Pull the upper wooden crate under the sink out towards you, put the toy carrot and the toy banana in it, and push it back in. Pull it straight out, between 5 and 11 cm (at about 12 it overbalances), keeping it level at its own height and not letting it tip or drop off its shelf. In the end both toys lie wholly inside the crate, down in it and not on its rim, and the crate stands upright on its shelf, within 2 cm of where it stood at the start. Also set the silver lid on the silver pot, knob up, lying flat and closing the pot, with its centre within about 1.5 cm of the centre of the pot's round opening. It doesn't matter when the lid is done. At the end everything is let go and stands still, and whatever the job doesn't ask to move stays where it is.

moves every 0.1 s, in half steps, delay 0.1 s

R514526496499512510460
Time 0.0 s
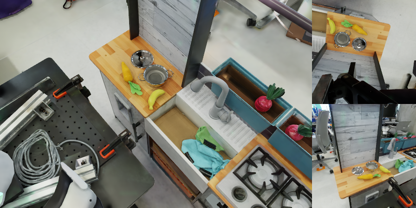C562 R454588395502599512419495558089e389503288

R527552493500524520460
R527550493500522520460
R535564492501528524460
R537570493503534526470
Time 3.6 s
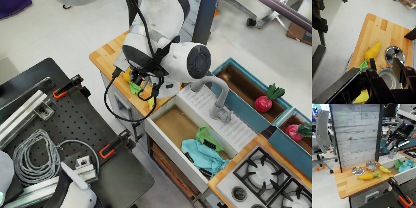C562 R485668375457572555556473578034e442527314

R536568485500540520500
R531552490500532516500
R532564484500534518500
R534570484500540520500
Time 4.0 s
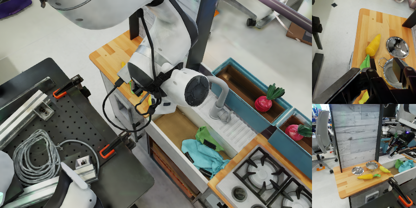C562 R487676372461568562569478569034e449533314

R531554490502532516500
R531562486500536518500
R532570484500540520500
R527552491502532516500
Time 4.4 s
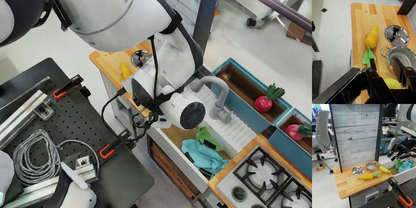C562 R490685369466565568582485555034e454539314

R527556489502532516500
R529554490502532516500
R527552493502532516500
R524538497502524514500
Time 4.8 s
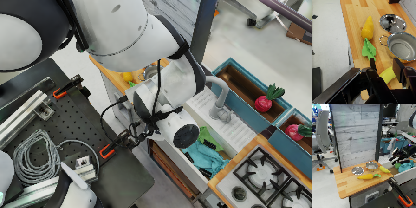C562 R492694366472563573590491543034e459546312

R522534497501522512500
R522528501501520510500
R520524501501520510500
R518522500503518508500
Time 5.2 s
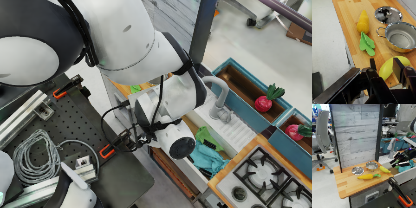C562 R494699364475561575593495535034e461550311

R516522500503518508500
R516520500503516508500
R516520500501516508500
R516518500501516508500
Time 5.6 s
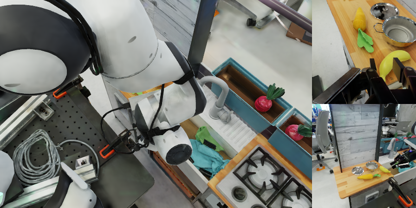C562 R494702363477560576595498530034e463553310

R516514502501512506500
R515508504502510504500
R513504504502508502500
R513502506502506502500
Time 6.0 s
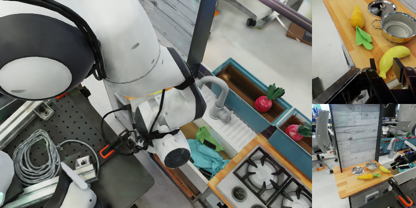C562 R495703363479560577596499527034e464554310

R511500505500506502500
R511500505500506502500
R508500503
R506502501
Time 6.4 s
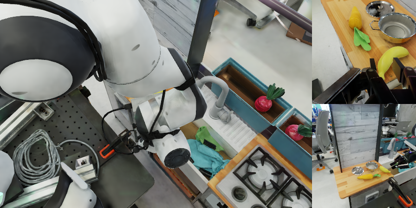C562 R496703363480559578597500525034e464554310

R504502500
hold
hold
hold
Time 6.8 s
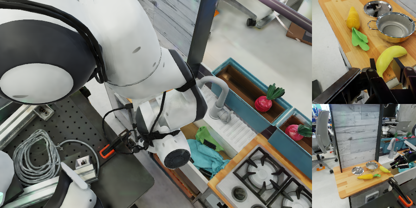C562 R497703363480560578597500524034e464555309

hold
R501524496496500499500
R505542491492500497500
R505550491490498497500
R500550502494498497500
R497544510
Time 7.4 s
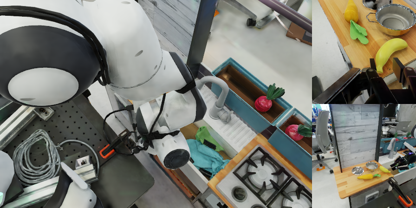C562 R497709362481563576597501523034e465558310

R496538517
R496532515
R498526512
R497522510
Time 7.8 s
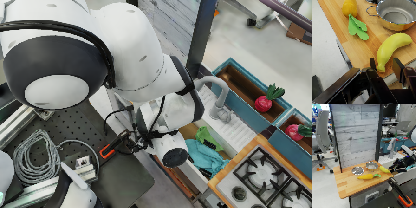C562 R497713364481563575597501523034e466562311

R497522510
R497522510
R497520508
R497514506
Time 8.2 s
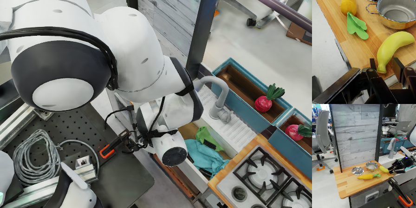C562 R496716366481563576597501523034e467564312

R498510502
R498506500
hold
hold
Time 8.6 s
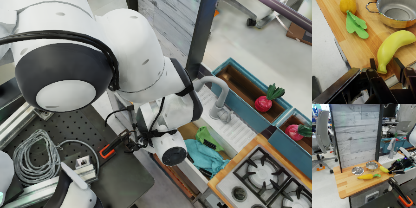C562 R496717366481563575597501523034e467565312

hold
hold
hold
hold
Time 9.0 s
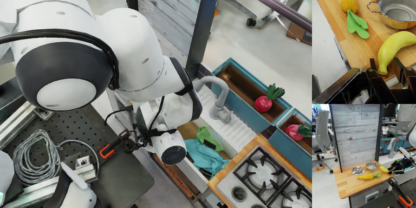C562 R496717366481563575597500524034e467565312

hold
hold
R500498500500500502466
R500498500500500502466
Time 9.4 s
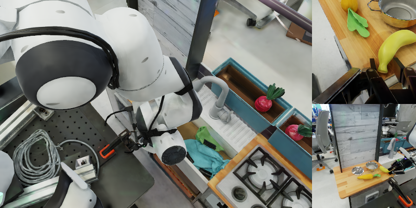C562 R496717366481564575597499525030e467565313

R500498502500500502470
R500498502500500502481
R500498502500500502487
R500498502500500502488
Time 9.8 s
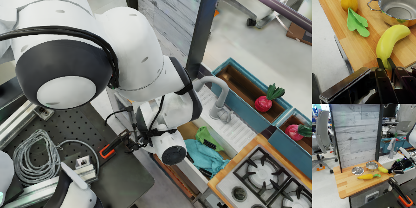C562 R496717366481564575597499525012e467565313

R500498500500500502488
hold
hold
hold
hold
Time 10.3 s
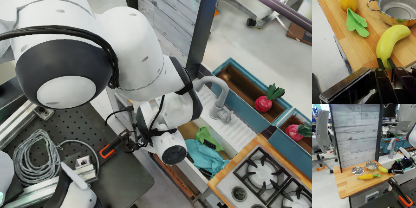C562 R497717366481564575597500524012e467565313

hold
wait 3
R501488478498496512490
R506478453495492523490
R511470430490490533490
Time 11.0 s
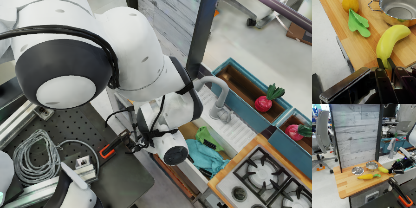C562 R496716363476563574596505527012e467565312

R516462417489490538490
R512466432490494530490
R508468433488494530490
R501468429488492532490
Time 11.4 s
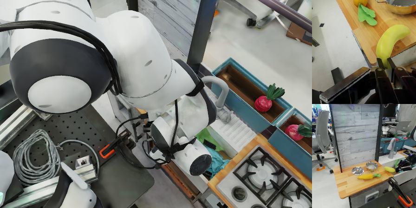C562 R497712351461563568592524531012e467565310

R500472437490492530490
R499478432488492530490
R495486424488492532490
R493494430487494528490
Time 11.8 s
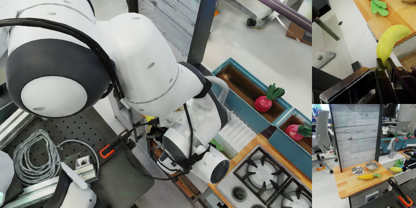C562 R496707339447560560585542533012e468566308

R491510427487496528490
R485524427488498530490
R485530431489500528490
R489556447489506526490
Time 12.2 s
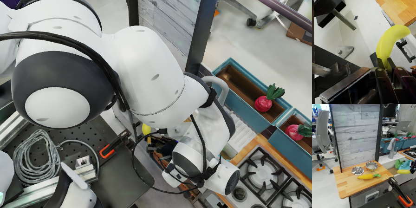C562 R492708327437556553576557530012e470571306

R495576462489512522490
R499578478492514517490
R503586490494518513490
R508592499497524508490
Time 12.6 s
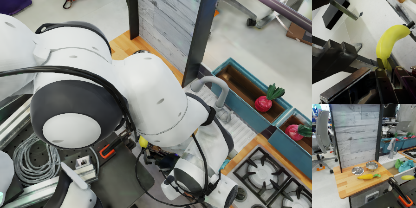C562 R489719320434554552571567520012e471581303

R515584506499528506490
R519588506502538502490
R520592501504544500490
R523572503505536495490
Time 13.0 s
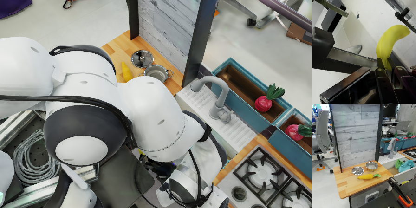C562 R488730318438553558569572509012e472591299

R524568499505540495490
R528564500505540493490
R530560500505540493490
R527546505505532493490
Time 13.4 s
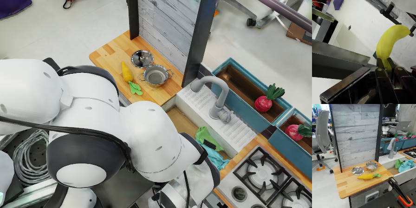C562 R488739316447552567569572498012e472598293

R527542509503530494490
R530540512501528494490
R530538514501526494490
R530534512501524494490e495520462
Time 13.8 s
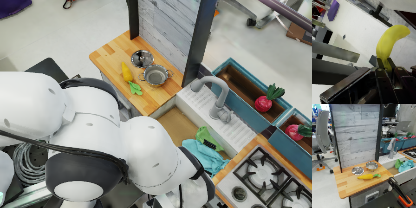C562 R488744315454552572568573491012e471601289

R528532511501522494490e495518460
R528530511503522494490
R527528507503522494490
R525528507501520494490
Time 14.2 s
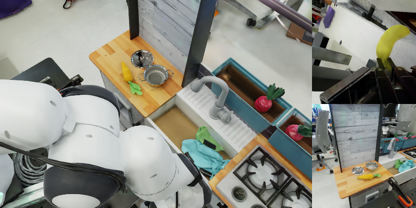C562 R489747315459552575567573486012e471603287

R525522509501516494490
R526516511501514494490
R526512513501512494490
R526512513501512494490
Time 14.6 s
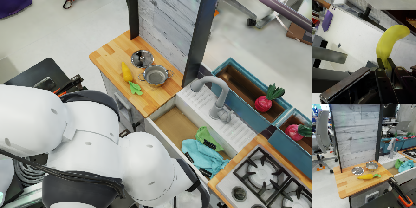C562 R489749314461552576567573484012e471605285

R524512511503512492490
R522512511503510492490
R517508508503508494490
R511506505501504496490
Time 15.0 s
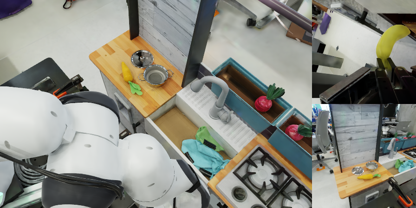C562 R492750316464552577567572482012e471605284

R506502501
hold
hold
hold
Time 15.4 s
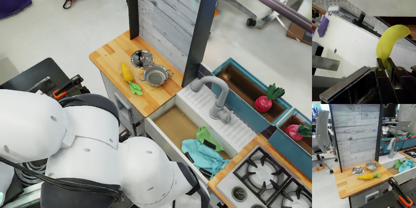C562 R493750316466552578568571482012e470605283

hold
hold
R508526501498514500490
R517552504496530500490
R528568513496542502490
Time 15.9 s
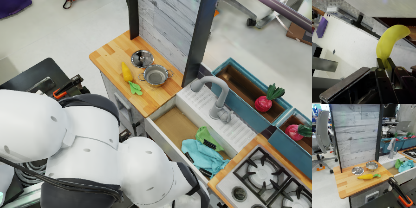C562 R494752316471554579568570477012e470607283

R535574520497548504490
R546570531495550505490
R557562537493550505490
R566550542491550505490
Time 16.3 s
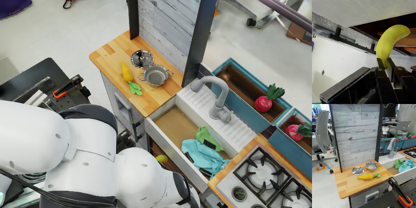C562 R500763320491556582560569459012e468613282

R570542542491550507490
R563538532491548507490
R553536524489548507490
R540542515489548509490
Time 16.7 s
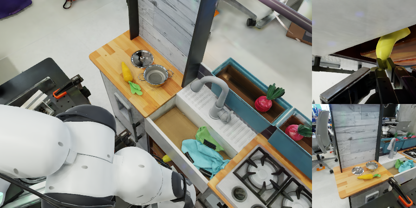C562 R509769326511561579546567442012e466617283

R532546510489548509490
R519534504493532507490
R510522501497518504490
R503506492501512510490
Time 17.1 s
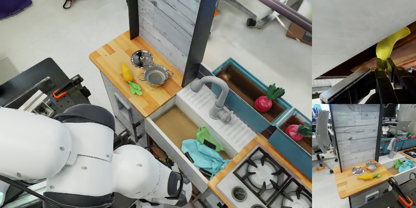C562 R512774328522565573532565432012e465619284

R496496486504512516490
R488490481505516526490
R479484478508516531490
R467480476509514537490
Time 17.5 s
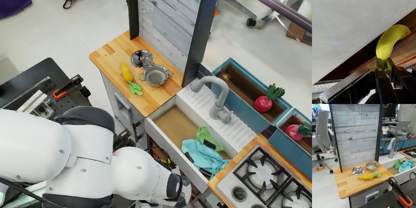C562 R513775326523565572521569431012e465619283

R456476469509510539490
R449474462511506537490
R444472457510504535490
R442472457512502529490
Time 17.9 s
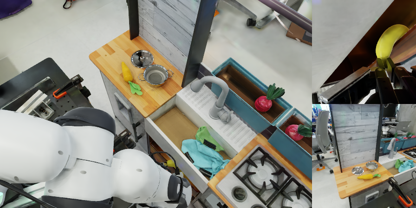C562 R510774323519565573505574433012e466618281

R442472457511500527490
R452474470508498519490
R454474471506496517490
R457474475506494515490
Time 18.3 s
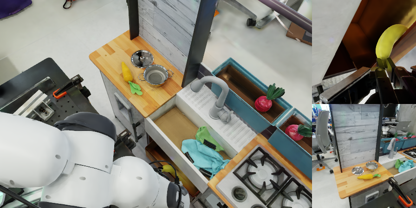C562 R506773318516564575498576435012e466617279

R457474477506494515490
R461474481506494513490
R463474480505494511490
R463474480505494511490
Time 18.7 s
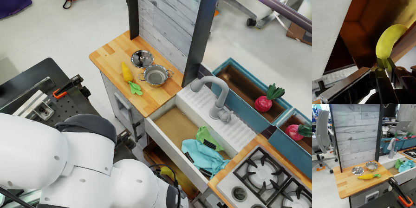C562 R503773316514564576496577436012e466617278

R461474479505494511490
R461474479504494514490
R463476478503494512490
R468476484503494512490
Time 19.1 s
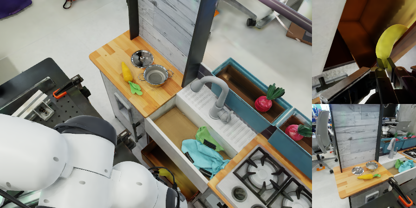C562 R502772314512563576494577437012e466616277

R470476488503494510490
R473476491503494510490
R473476491503494508490
R475476491503494508490
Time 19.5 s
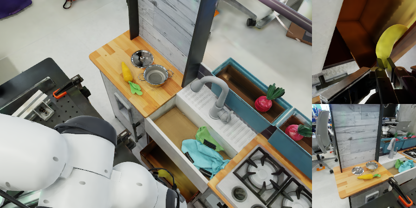C562 R501772313512564576494577437012e466615277

R475476493503494508490
R479480493503496508490
R486484498503498506490
R492490501
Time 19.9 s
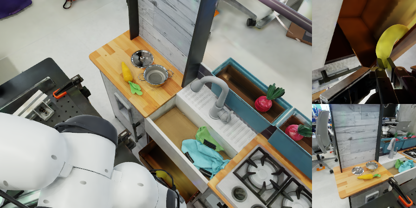C562 R498770312508563577493578438012e467614276

R496496502
hold
R502504502
R502504502
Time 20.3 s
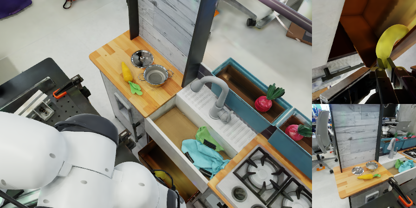C562 R497769312507563578492578438012e467613276

R502504502
R502504502
R502504502
R502504502
R502504502
R502504502
R502504502
R502504502
R502504500
R502504500
R504504500
R504504500
R521510509499514508490
R537518520498528518490
R549524524499540524490
R555528523495546527490
R552532516495550527490
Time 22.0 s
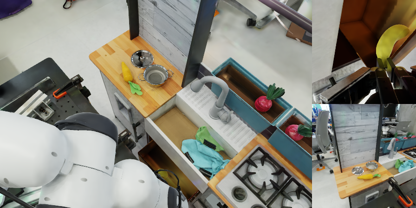C562 R502770315511563577475577441012e467614278

R549532508493552527490
R546532500494552529490
R546530496494554529490
R544530495493554527490
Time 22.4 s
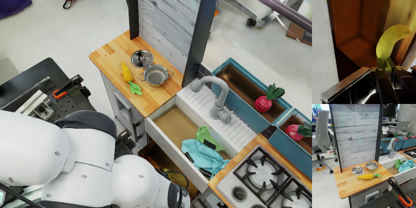C562 R508774316518567572450570449012e466616280

R542528497493554527490
R538526497493554525490
R534524498493556525490
R524520497494540517490
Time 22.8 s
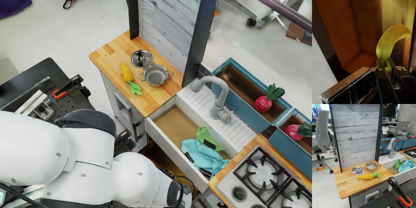C562 R513776316527571565429560463012e466618281

R520518498494540517490
R519518494494546519490e497508523
R515520494493552523490e497508527
R508522497491554525490
